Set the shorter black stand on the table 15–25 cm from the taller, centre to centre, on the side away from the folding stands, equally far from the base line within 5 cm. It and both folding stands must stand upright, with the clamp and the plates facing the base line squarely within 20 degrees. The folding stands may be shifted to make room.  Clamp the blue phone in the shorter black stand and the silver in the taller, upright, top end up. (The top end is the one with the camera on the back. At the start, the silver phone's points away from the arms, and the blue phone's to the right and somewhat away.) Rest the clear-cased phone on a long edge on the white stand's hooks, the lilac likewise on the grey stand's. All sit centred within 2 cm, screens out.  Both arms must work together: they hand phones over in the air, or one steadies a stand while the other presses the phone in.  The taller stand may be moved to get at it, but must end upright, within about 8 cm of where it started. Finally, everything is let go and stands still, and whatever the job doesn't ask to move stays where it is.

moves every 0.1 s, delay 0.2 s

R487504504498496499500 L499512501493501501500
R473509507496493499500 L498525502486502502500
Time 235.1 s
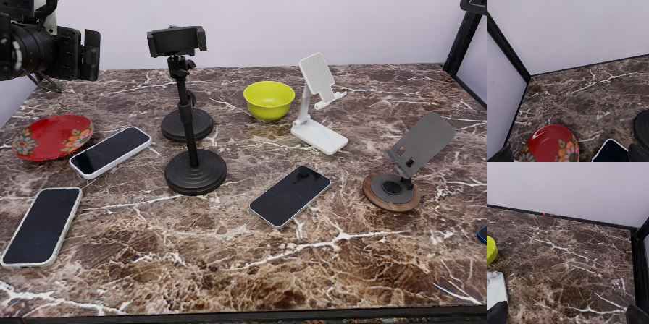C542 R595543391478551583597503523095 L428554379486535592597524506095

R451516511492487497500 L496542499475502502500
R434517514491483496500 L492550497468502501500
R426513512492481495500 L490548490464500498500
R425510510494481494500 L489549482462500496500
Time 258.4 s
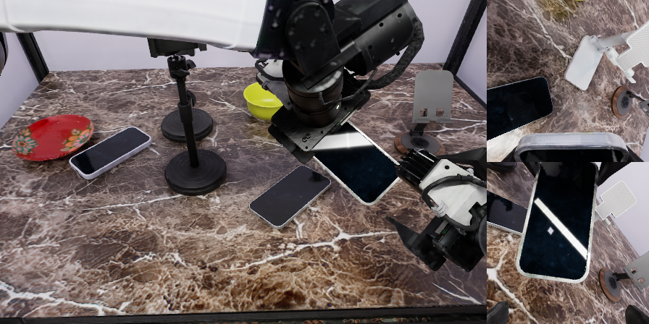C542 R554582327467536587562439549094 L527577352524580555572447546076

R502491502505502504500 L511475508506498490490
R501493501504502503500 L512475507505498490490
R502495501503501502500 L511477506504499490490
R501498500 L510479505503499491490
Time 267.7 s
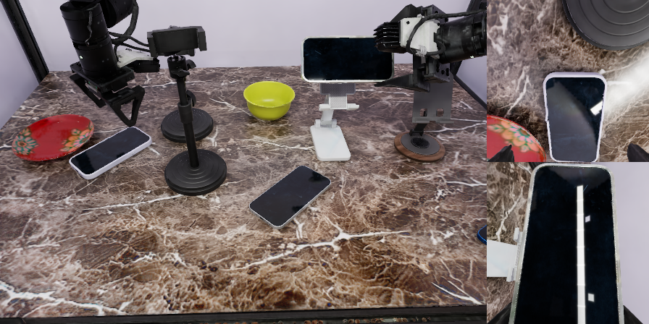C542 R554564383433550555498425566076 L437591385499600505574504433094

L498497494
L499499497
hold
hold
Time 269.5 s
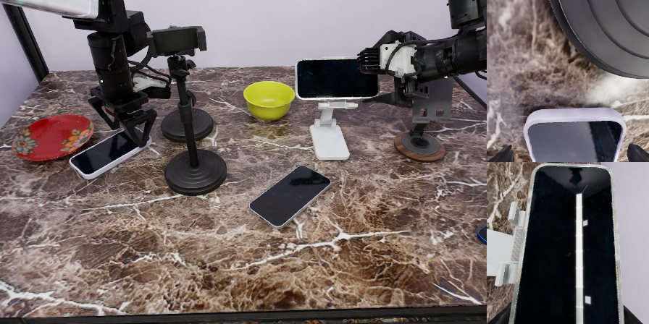C542 R554577391435553555497426568076 L439605388497600494574498433094

R500514490 L499511495499499504500
R500514489 L500511495499499504500
R500512490 L500511495499499503500
R500511491 L500508496
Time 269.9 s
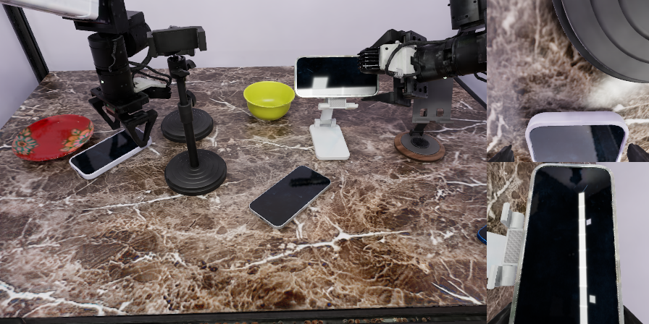C542 R553577392434550556498424565076 L439606388497600494574499433094

R500511491 L500504499
R500511491 L499500501
R500510491 L500499502
R499506494
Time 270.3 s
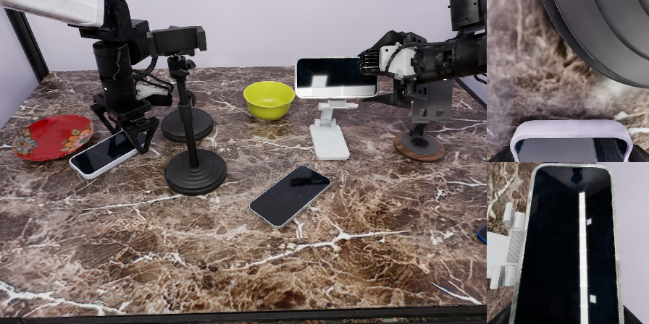C542 R554577391434550556498424565076 L439609386494600493574500433094

R499501497
hold
hold
L500499500500500500467
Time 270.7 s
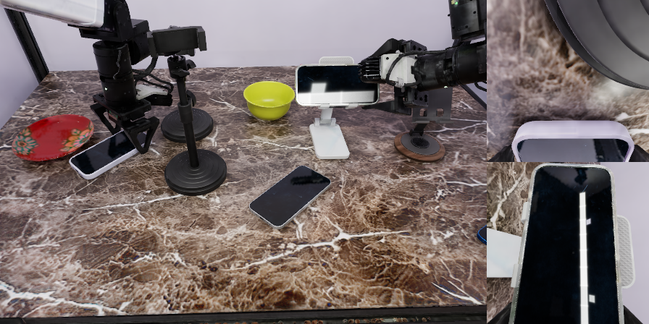C542 R554580390434551556498425566076 L439609387494600493575500433094

L500499500500500500467
L500499500500500500478
L500499501500500500486
L500499501500500500486
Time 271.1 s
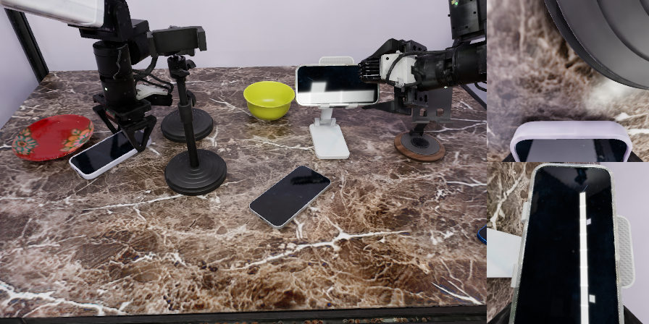C542 R554580390434551556498425566076 L439609387494600493575500433076

L500499501500500500486
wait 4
R500499500500500500519 L500486500
R500499500500500500519 L500472500
R500500500500500500517 L505467486501491493490
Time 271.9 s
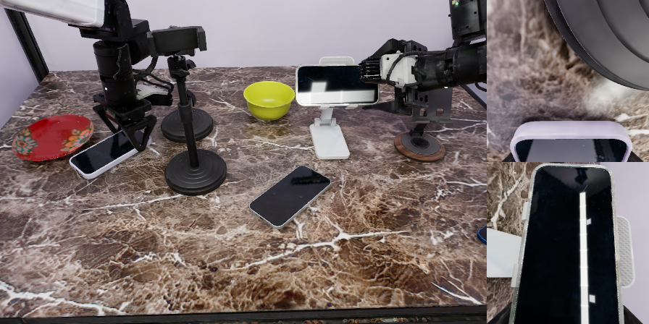C542 R554580390434551556498425566077 L439609387494600493575500433076

R500503500 L509465470501483487490
R500498492 L513472452501474480490
R500491483 L519473448504469475490
R512481469504504496500 L526476455508465471490
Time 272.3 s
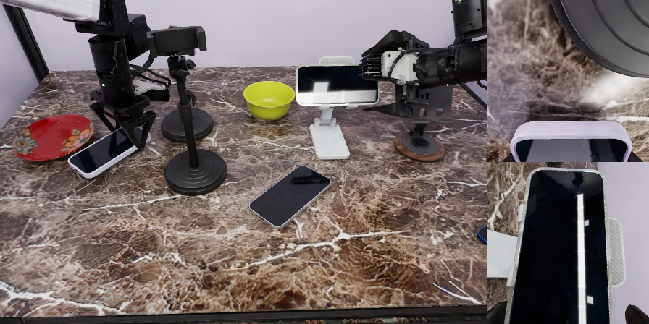C542 R554578390434550556498424565094 L439606382498600492579497439076

R523476458509509492500 L531481461510464469490
R540481453515516487500 L533485464510463468490
R551489455519521483500 L534486465509463468490
R554506455518527484500 L536485466509463467490
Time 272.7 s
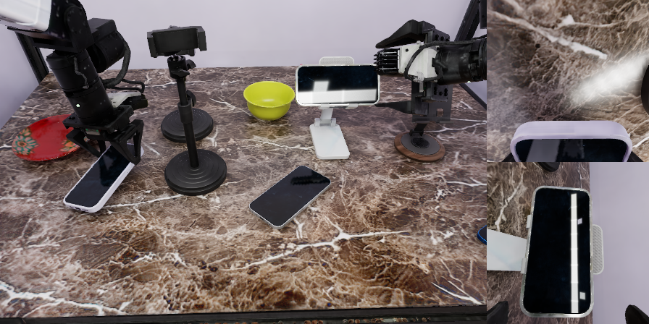C542 R557569381437545563499418558094 L442603364518598497593482467076

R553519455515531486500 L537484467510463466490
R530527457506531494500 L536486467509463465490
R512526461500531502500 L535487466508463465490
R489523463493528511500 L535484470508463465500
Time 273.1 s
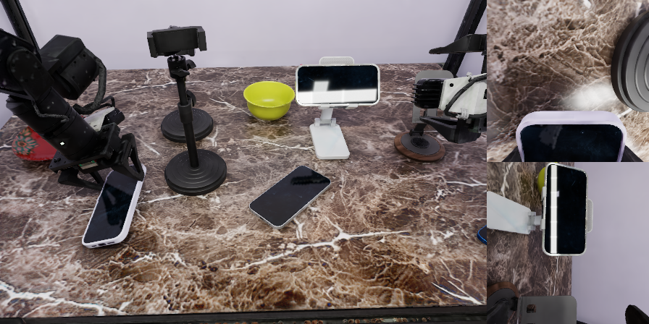C542 R570567363455534582500408539094 L448602348537592514593463497069

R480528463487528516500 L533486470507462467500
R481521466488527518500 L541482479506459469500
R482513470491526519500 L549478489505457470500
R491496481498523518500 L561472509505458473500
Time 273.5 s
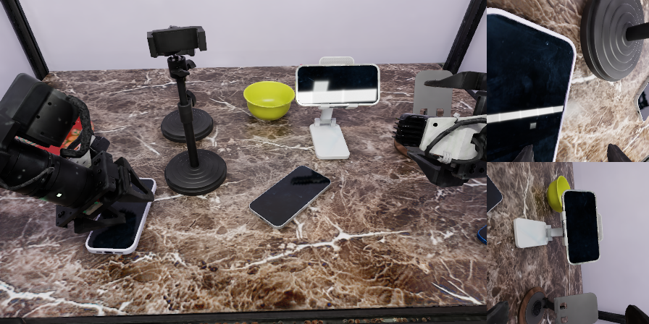C542 R559572347459535584512410543094 L459600333554577533577438518062

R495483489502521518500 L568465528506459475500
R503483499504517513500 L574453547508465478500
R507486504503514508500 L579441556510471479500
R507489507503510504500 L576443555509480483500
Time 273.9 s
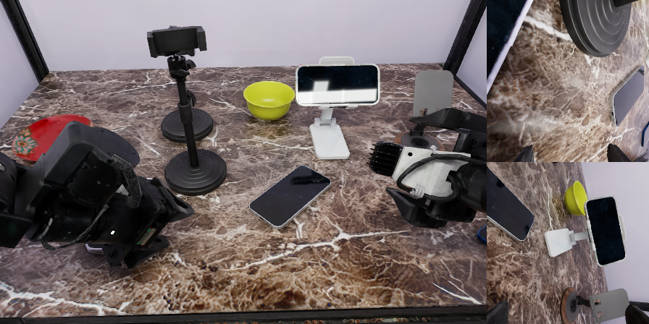C542 R552577337465537586527416547094 L478600329552570549561430536062

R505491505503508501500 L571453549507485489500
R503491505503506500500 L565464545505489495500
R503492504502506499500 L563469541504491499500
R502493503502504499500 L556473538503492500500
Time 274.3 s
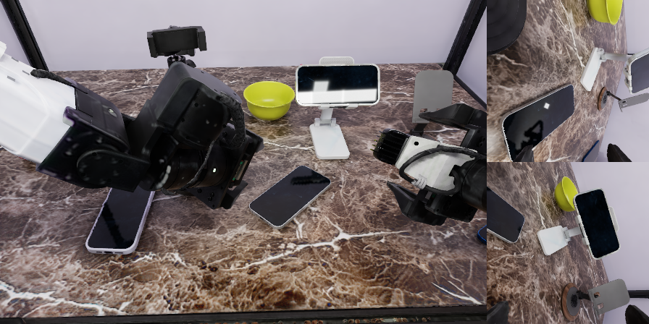C542 R553575338469534589535418544094 L505584346551557564541418540062

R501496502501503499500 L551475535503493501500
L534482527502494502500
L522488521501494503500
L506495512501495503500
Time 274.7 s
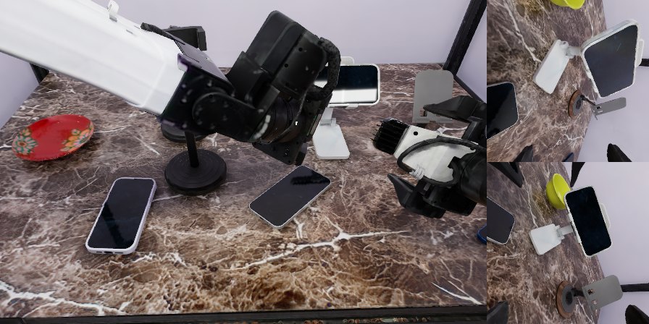C542 R554573339472533590538417541094 L527575357550554568536416540062

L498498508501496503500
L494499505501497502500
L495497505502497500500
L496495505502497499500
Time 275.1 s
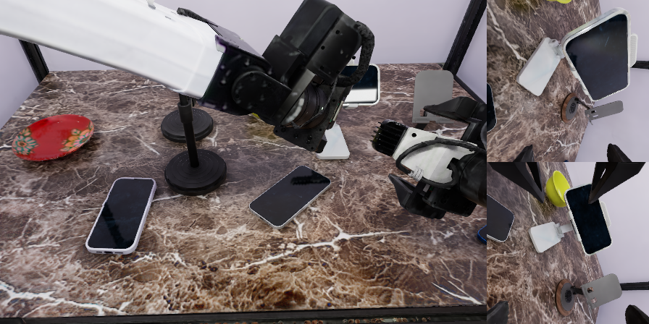C542 R554573339473533591537417541094 L531574360547556569538417541062

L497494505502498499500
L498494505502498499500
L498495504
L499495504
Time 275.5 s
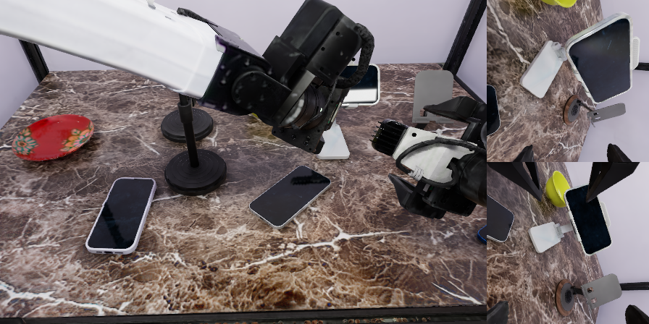C542 R554573339473533591537417541094 L531575361545556569538418542062

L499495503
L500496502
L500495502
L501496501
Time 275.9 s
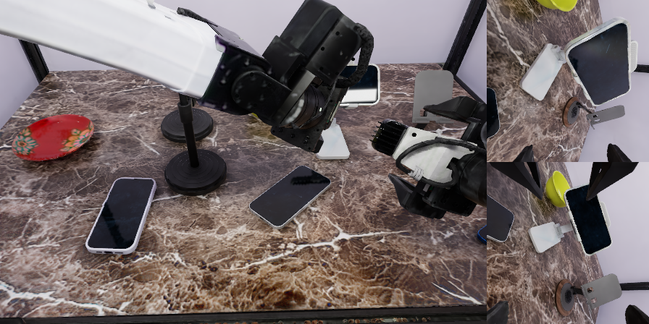C542 R554573339473533591537417541094 L530575361544556570538417541062

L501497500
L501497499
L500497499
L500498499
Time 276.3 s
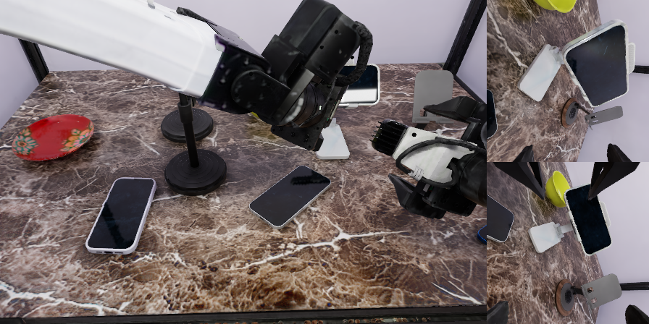C542 R554573339473533591537417541094 L530574362544555571537417541062

L500498499
L500498499
hold
hold
hold
L500498499
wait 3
L488502487501502506500
L477506475501504511500
L456512458502506521508
L441517447503508529508
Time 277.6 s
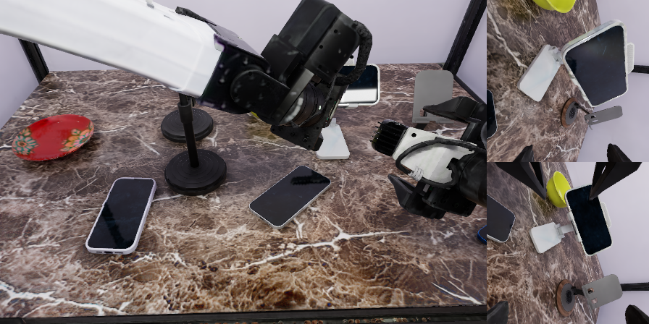C542 R554573339473533590537417541094 L529574361544555571538417541062

L431523442504510534511
L423527444505511537505
L416531453506511539508
L411532458508511540506
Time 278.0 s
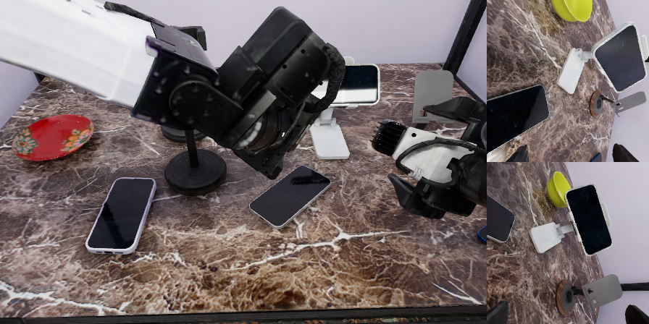C542 R554573339473533590537417541094 L514575346538562569558426535072

L409531463509511541509
L406530466510512541506
L404529472511513542509
L401529477512513542506
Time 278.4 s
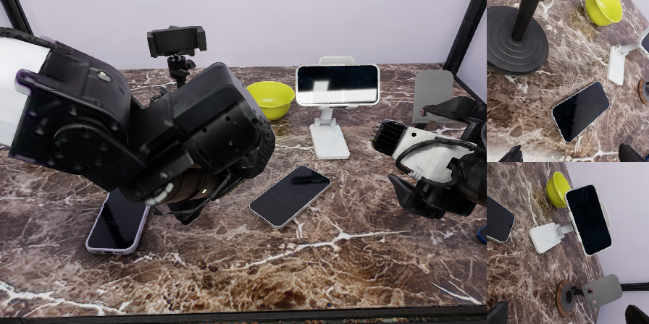C542 R554573339473533590537417541094 L491581332526568568581446522081

L405527484512513541508
L410524489513513540505
L428519495511511534505
L443514499510508529500
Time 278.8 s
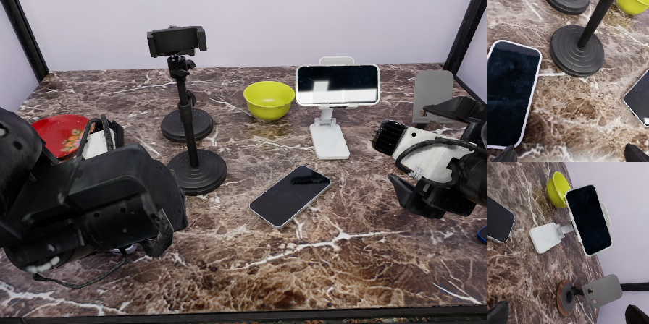C542 R554573339473533590537417541094 L465588323515569571596473506091

L463509502508505521500
L475506503506503516500
L481505502505502513500
L484504502504501511500
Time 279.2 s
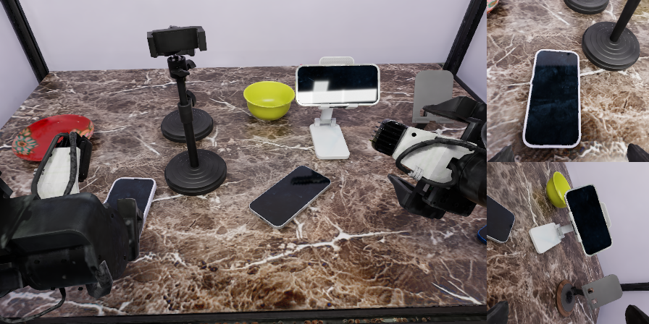C542 R554573339473533590537417541094 L452591321508567574600491497094

L485504502504500511500
L485505502504500511500
L487505502503500509500
L490505501502500507500
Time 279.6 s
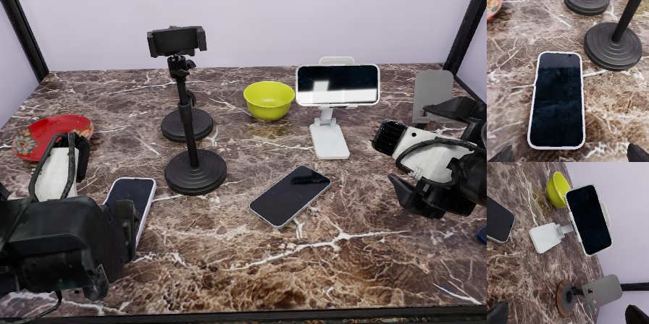C542 R554573339473533590537417541094 L451591321507566575600494496094

L494502501501500503500
hold
hold
hold
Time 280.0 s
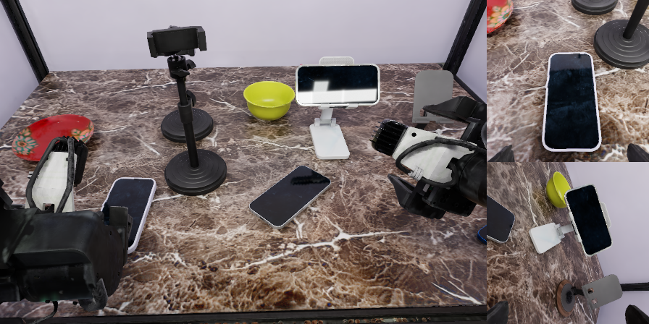C542 R554573339473533590537417541094 L448592322503564576600501496094

hold
L502513508
L503527516
L504538519
L510540519500501497500
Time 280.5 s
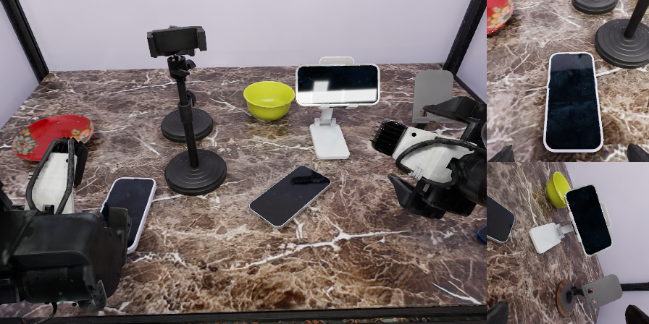C542 R554573339473533590537417541094 L447594322502564577600503495094

L518530511500503494500
L522521507499503491500
L519515501497503492500
L511513498495503496500
